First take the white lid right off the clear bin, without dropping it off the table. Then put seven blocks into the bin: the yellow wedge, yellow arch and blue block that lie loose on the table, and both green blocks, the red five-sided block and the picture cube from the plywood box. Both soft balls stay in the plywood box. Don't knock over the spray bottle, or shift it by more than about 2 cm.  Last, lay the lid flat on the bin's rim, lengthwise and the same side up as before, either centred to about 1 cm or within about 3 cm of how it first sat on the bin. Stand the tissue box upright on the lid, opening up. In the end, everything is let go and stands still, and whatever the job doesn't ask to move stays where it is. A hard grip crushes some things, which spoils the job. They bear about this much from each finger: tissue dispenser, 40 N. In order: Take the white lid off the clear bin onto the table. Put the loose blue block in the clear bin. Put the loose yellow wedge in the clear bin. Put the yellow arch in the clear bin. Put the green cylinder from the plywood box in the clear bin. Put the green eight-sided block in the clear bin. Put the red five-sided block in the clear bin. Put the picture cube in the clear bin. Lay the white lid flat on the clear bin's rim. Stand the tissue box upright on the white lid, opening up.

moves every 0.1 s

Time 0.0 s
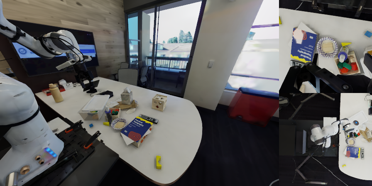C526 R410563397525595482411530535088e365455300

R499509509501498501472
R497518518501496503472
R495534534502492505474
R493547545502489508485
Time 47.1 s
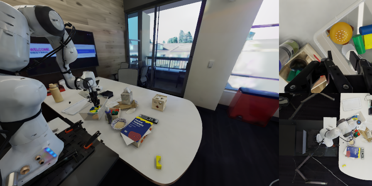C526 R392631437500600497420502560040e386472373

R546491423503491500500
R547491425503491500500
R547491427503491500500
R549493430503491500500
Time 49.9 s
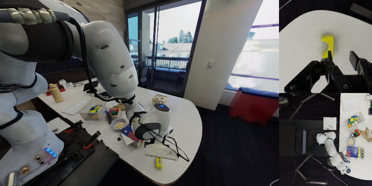C526 R521646330500600499401500517040e452491312

R516507502
R514505501
R513504500
R512504499
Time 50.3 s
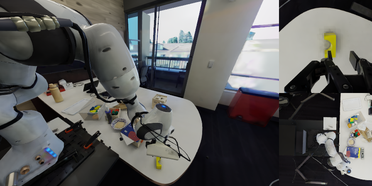C526 R523646331499600500401500517040e453493311

R509504498
R505503498
R502502499
hold
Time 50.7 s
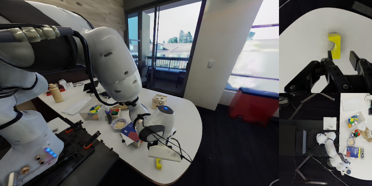C526 R525648330500600501401500517040e454495310

R499499501
R498498501
R498498500
R498498499
R498498499
R498498499
R498498499
R498498499
R498498499
R498498499
R498498499
R498498499
R498498499
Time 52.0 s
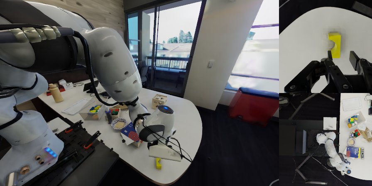C526 R525647331500600501401500516040e454495310

R498499499
hold
hold
hold
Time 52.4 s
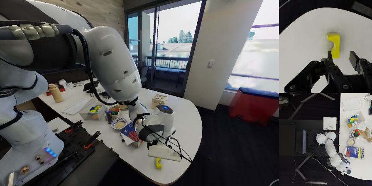C526 R525647330500600500401500517040e454494310

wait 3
R502510501500499500500
R503519501500498500500
R503521501
R505526502
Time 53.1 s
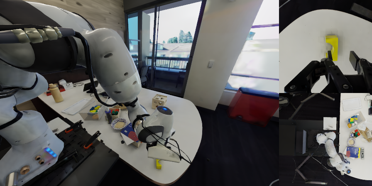C526 R523649329498600500401499516040e454495310

R508527503
R511527503
R512526504
R512524504501499497500
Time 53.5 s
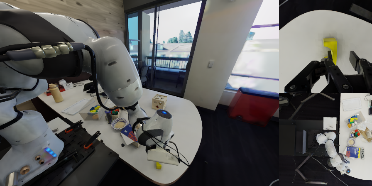C526 R522654329497600499401498515040e456498310

R512522504501499497500
R511520504501499497500
R511520504
R511519504
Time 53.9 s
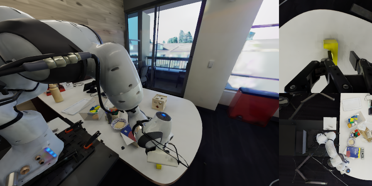C526 R522657329498600499401498514040e457501311

R511516504
R511514504
R511512504
R511511504
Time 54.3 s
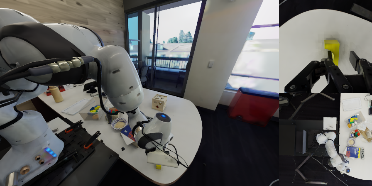C526 R522658329498600499401498514040e458502311

R511511504
R511510504
R509510504
R506507503
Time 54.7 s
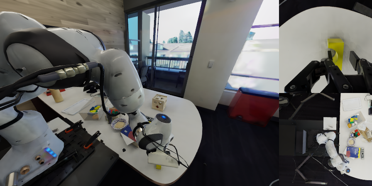C526 R524660330500600500401500514040e458504311

R504504501
hold
hold
R499497499
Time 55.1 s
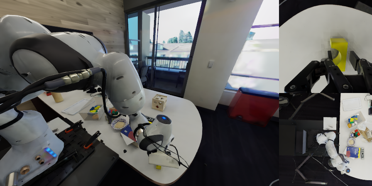C526 R526661330500600500401500514040e459505311

R498498500
R498498500
R498498500
R498498500
R498498500
R498498500
R498498500
R498498500
R498498500
R498498500
R498498500
R498498500
R497498500
R497499500
R498499500
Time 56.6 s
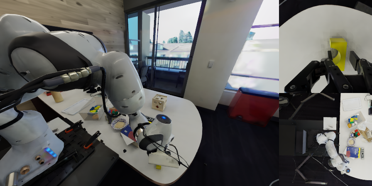C526 R525661330500600500401500514040e459505311

hold
hold
R500500500500500500460
R500501500500500500460
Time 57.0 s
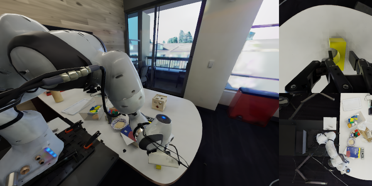C526 R525661330500600500401500514032e459505311

R500501500500500500463
R500501500500500500473
R501500500500500500483
R500501500500500500486
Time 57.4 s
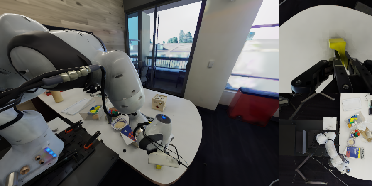C526 R525661330500600500401500514014e458504311

R500501500500500500486
R500501500500500500486
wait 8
R500487499
R499474499
R498450500500500499490
R495429501500500499490
R479421516500500498490
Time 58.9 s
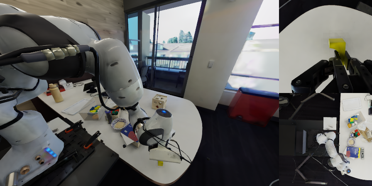C526 R527650331503600500401503513014e455497312

R463421530500499498490
R444439547
R433456558499500499490
R429470564499500498490
